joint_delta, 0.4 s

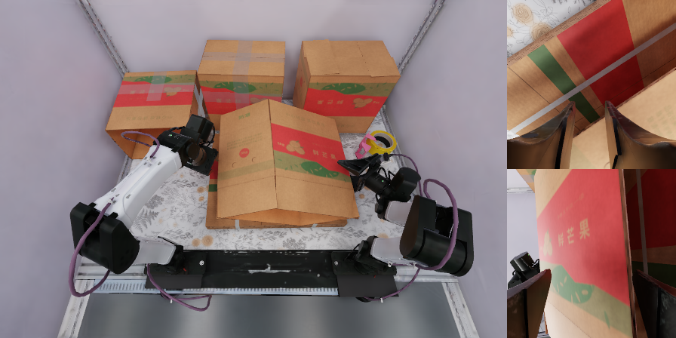R joints -24 79 12 49 -62 71, 283 -250 143, 76 64 -14, -7 -13 -99, 86. L joints -23 80 68 -57 -13 -87, 292 187 170, 41 6 -91, 84 -40 35, 29. Camera -113 29 855, 49 2 -87, 0 -100 -2

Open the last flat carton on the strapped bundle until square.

R500500500500500500501 L531515483509563479501
